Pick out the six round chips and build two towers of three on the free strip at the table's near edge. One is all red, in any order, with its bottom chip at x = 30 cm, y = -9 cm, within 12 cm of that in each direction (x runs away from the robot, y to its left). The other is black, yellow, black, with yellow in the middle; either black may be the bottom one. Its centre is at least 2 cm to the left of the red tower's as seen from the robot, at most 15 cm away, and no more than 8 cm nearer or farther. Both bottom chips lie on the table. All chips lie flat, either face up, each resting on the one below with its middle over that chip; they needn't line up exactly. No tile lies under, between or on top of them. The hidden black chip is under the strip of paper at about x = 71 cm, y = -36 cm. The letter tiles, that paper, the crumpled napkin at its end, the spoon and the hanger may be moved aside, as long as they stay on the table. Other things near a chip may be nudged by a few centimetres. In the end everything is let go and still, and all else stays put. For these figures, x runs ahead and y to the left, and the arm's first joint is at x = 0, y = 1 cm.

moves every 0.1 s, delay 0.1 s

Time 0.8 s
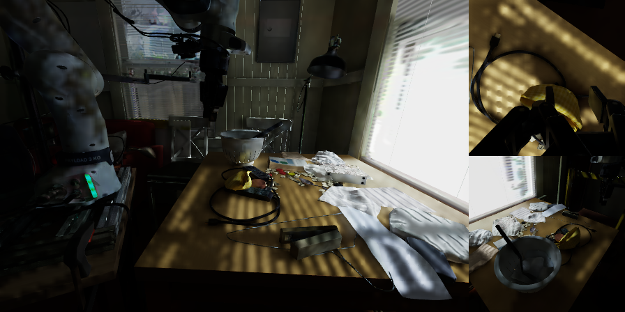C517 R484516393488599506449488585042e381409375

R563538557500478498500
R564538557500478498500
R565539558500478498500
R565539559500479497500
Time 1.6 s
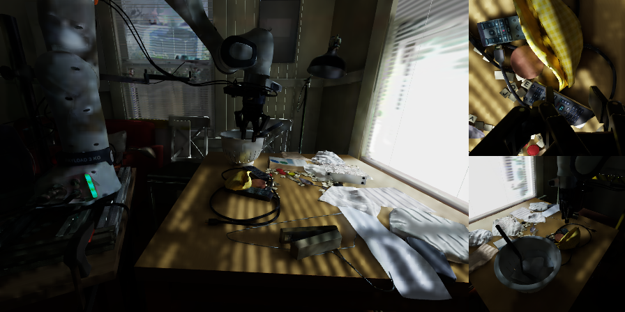C517 R517538426492600501417493556042e422414398

R565542561501477496500
R564544560501476496500
R564546560501475496500
R562551558501479496500
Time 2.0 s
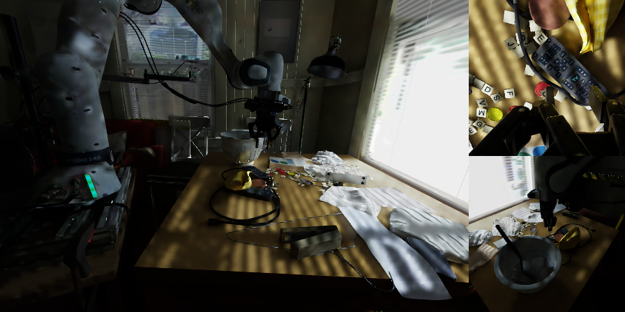C517 R532550443495600499407496535042e438425409

R561555556501483497500
R555555548501486497500
R549554541501488498500
R539542529501491498500
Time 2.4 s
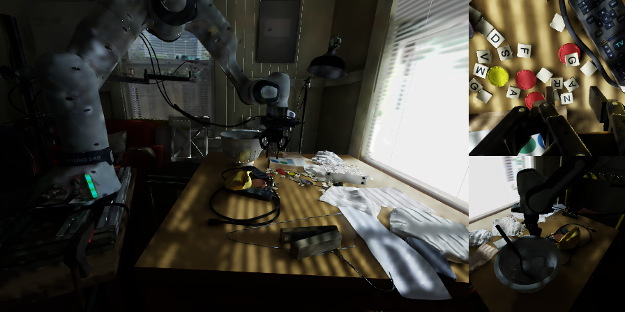C517 R546565457498600499402498519042e451441418

R531531521501493498500
R523516512501496499500
R516505507501497499500
R512498503
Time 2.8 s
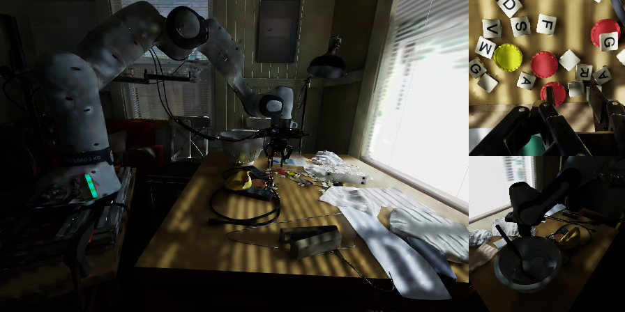C517 R553576463499600499401499514042e457453422

R508496501
R505496501
R503497500
R502498500
